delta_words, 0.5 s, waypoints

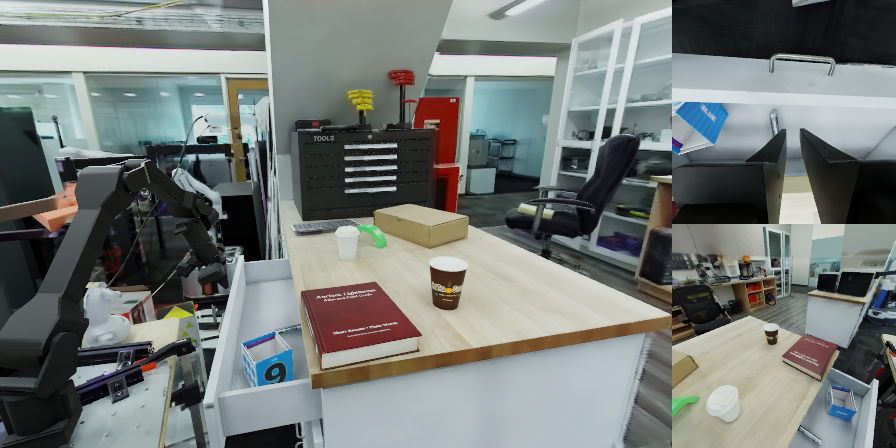R -318 396 826, 31 94 15, -30 -5 95, 12. Camera 414, -1 27 96, 100 3 0

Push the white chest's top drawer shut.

R left 39 down 77 away 47 tipaway 2 cw 6 tipright 1
